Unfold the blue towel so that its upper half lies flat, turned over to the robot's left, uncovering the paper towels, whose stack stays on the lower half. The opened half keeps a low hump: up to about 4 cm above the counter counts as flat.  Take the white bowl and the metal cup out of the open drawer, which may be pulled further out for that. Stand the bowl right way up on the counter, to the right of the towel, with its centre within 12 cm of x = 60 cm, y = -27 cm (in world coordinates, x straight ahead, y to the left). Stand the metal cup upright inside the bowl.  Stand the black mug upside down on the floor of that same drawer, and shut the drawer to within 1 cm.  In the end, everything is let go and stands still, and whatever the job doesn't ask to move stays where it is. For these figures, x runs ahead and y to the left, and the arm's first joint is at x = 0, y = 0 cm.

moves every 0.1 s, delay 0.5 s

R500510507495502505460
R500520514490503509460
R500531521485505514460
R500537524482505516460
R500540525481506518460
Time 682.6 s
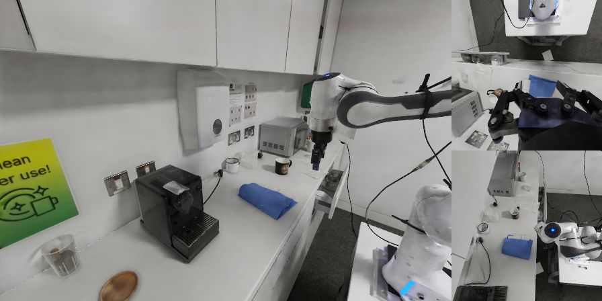C522 R594583415517597518442524422088e685522342

R499540525481506518467
R499539525481506518477
R499538525482506518486
R498537525482506519495
R498537525482506519500
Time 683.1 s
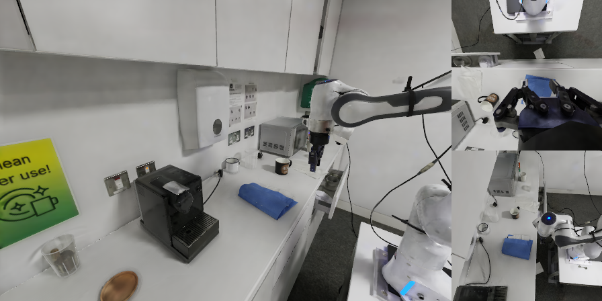C522 R594591421505600503435506424053e685521345

R498537526482506519500
R497537527482506518500
R497538528483506518500
R496538529483506518500
R494538530484506518500
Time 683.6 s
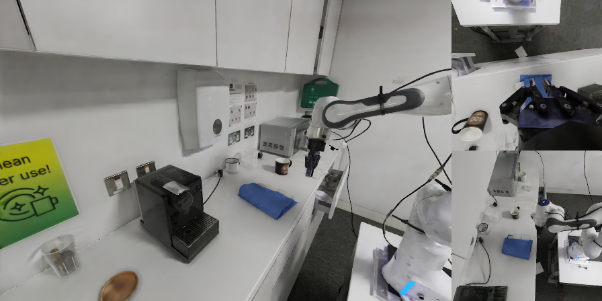C522 R594606430482596479431473433025e682519354

R493535528485505516500
R493525522488503512500
R491521516491502509500
R490517511493501508500
R490514507493501507500
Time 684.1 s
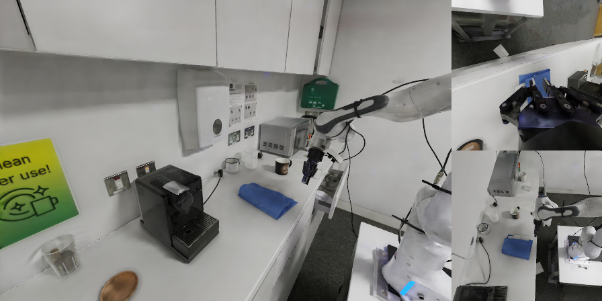C522 R594620439458582461436443449025e673518367

R493512506494501507500
R495508506496500506500
R496505506497500505500
R496503505497500505500
R495503504497501505500
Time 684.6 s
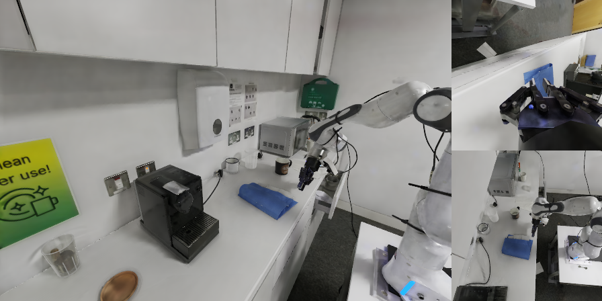C522 R592632444446570453442429461025e662520380

R495504504497501505500
R496504504497501505500
R496503504497500504500
R497500504498500503500
R497497504499500503500
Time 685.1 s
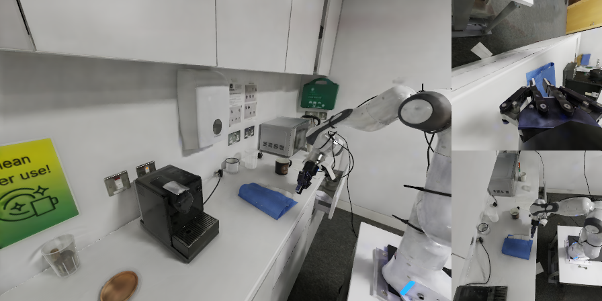C522 R591637445443566451444425464025e656521385

R497495504499500503500
R498494503499500503500
R498495503499500503500
R498495503499500503500
R499496503
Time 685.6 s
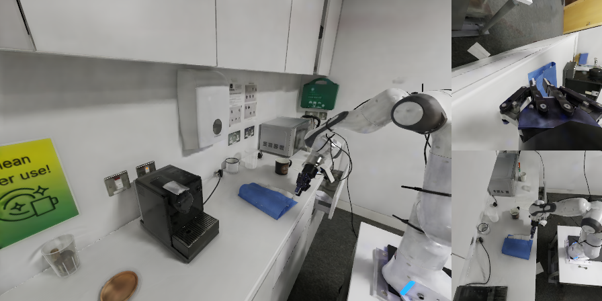C522 R590639445442564449445424466025e654523387

R499498502
hold
hold
hold
hold
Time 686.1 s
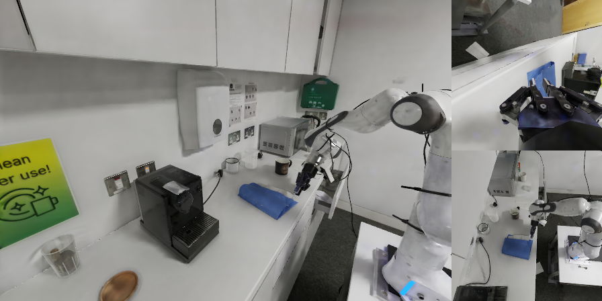C522 R590638445441563449446423467025e654523387

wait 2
R496506496
R494512492
R491516489500501500500
R491518487
R491516487
R492512487
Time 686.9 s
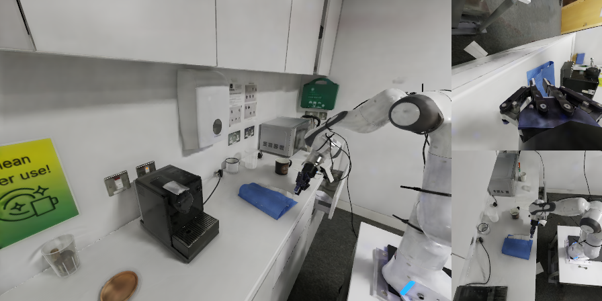C522 R589638445440562449447422467025e653523388

R491508488
R491505487502502499500
R490504487502502499500
R491503486502502498500
R492499487502502498500
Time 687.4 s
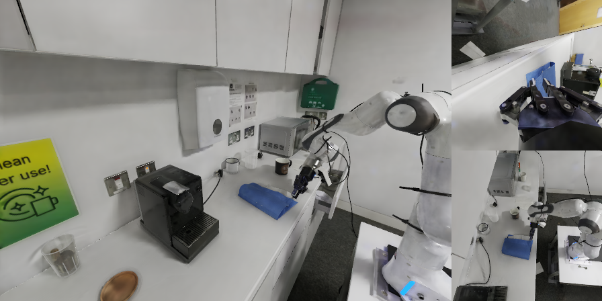C522 R586642442440560447448421468025e651524389

R493494488502502498500
R495487490502502498500
R495481492502503498500
R494479494502503498500
R494479494501503498500
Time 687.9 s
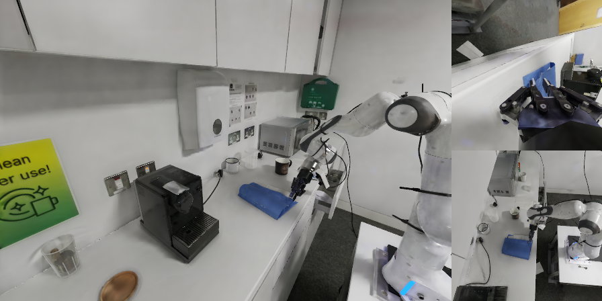C522 R581643439440560447449420468025e650524389

R496485494501503497500
R499491494501503497500
R501496494501502496500
R503499494501502496500
R503500494501502496500
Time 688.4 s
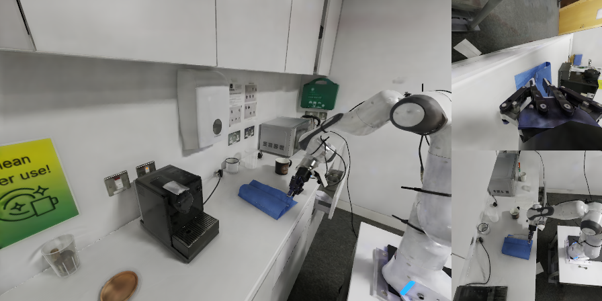C522 R578639438439560448450420467025e651523387

R503500495501502496500
R504499494501501497500
R504499495
R504499496
R504499499
